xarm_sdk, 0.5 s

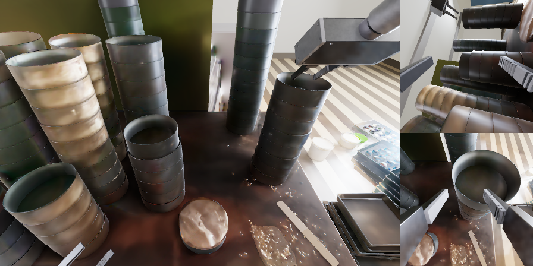R 588 -288 448, 69 1 -72, 1 -100 -1, 50. L 285 197 210, 73 -62 29, 22 -18 -96, 92. Base. Head -4 39. Camera 135 -5 634, 78 -3 -63, -3 -100 1
right.set_servo_cartesian([588.5, -287.9, 448.4, -179.5, -43.8, 0.0])
right.set_gripper_position(465)
left.set_servo_cartesian([284.5, 197.2, 209.5, -73.4, 0.1, -130.2])
left.set_gripper_position(850)
base.move(0.0, 0.0, 0.0)
head.move(-4.0, 38.9)

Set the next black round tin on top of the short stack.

right.set_servo_cartesian([641.9, -397.8, 428.3, -176.9, -42.8, -2.5])
right.set_gripper_position(348)
base.move(0.0, 0.0, -0.1)
